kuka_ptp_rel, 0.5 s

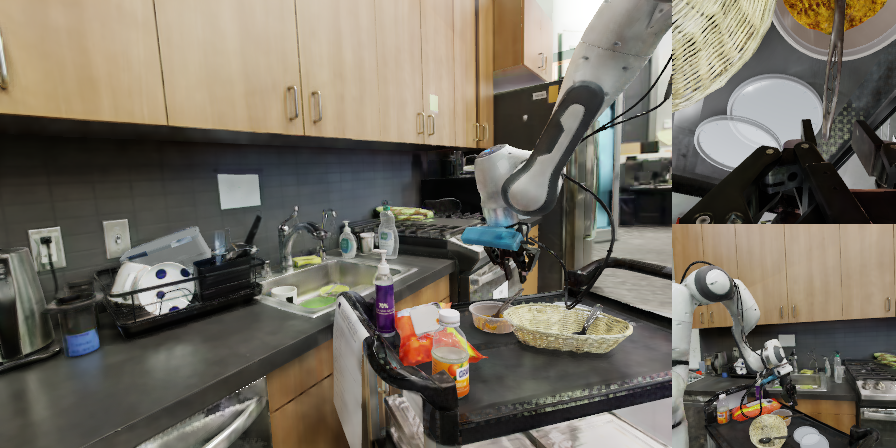R joints -30 9 22 -137 -41 146 105, 503 -112 112, 6 -32 -94, 98 18 0, 34. Camera -120 651 388, 91 -39 -12, -40 -92 -6

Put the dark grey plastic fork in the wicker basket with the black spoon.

PTP_REL {A1 0.56, A2 6.17, A3 -1.69, A4 1.78, A5 -7.62, A6 2.08, A7 7.01}
GRIP(33.1)
